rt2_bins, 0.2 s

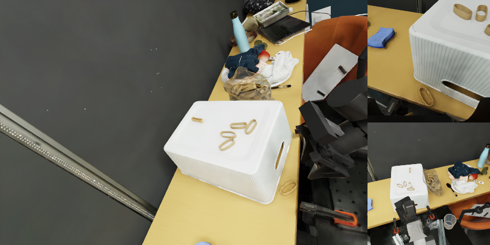R 292 81 93, 75 38 -55, 46 -89 1, 48. Camera 218 352 582, 69 -43 -58, -72 -51 -48

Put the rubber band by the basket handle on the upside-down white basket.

0 128 129 122 128 129 130 89
